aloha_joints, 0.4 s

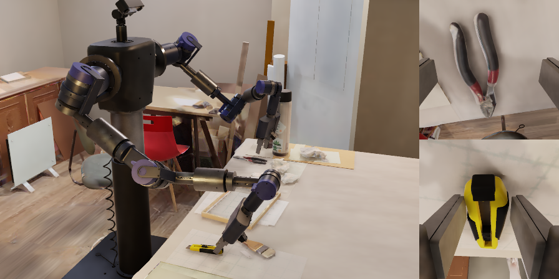R joints 152 -64 -108 -33 28 125 -4, 521 -440 26, -52 -6 -85, 11 -99 0, 31. L joints 43 71 -56 -85 -51 122 -41, 470 338 82, -20 4 -98, -22 -98 0, 72. Camera 943 -1674 876, -32 88 -34, 94 34 0
[0.744, 1.234, -0.969, -1.480, -0.895, 2.134, -0.714, 0.80, 2.660, -1.114, -1.882, -0.570, 0.488, 2.190, -0.064, 0.34]

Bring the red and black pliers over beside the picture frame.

[0.871, 1.207, -1.011, -1.562, -0.865, 2.096, -0.809, 0.80, 2.671, -1.094, -1.864, -0.661, 0.495, 2.289, -0.042, 0.29]
